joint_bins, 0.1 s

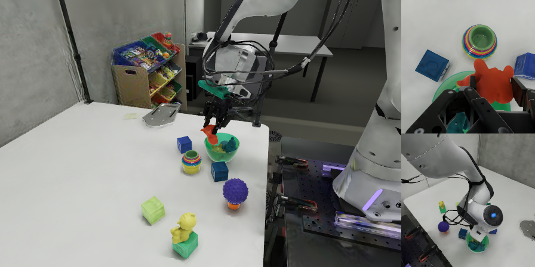R joints -23 25 -6 -131 59 149 47, 488 -211 159, 30 30 -90, 79 -61 6, 52. Camera 326 550 640, 21 -81 -54, -97 -26 0

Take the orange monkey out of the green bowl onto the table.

134 127 128 127 121 131 132 36
